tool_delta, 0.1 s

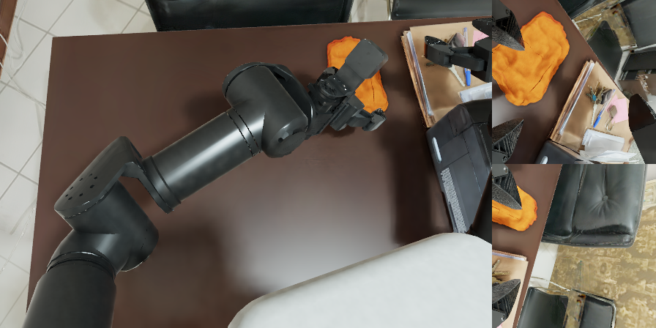R 374 647 465, -25 58 77, 94 -4 33, 92. L 241 752 385, 58 66 47, 64 -1 -77, 89. Camera 852, 0 95 30, 100 0 0

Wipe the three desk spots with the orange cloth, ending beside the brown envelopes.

L521498445501502501504
